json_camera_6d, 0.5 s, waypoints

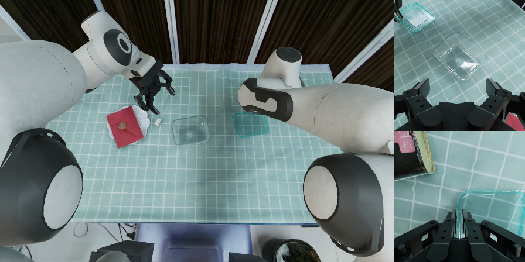R 244 -93 892, -3 37 93, 20 91 -36, 9. L -114 -101 762, 48 59 65, -55 78 -30, 85. Camera 830, 1 -38 -92
{"right": {"position": [0.244, -0.093, 0.892], "rotation": [0.980, -0.173, 0.102, 0.199, 0.912, -0.358], "gripper": 0.009}, "left": {"position": [-0.114, -0.101, 0.762], "rotation": [0.682, 0.219, -0.698, -0.553, 0.779, -0.296], "gripper": 0.085}}

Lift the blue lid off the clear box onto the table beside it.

{"right": {"position": [0.250, -0.097, 0.911], "rotation": [0.979, -0.182, 0.088, 0.201, 0.919, -0.339], "gripper": 0.000}, "left": {"position": [-0.122, -0.101, 0.755], "rotation": [0.706, 0.220, -0.673, -0.550, 0.769, -0.326], "gripper": 0.085}}
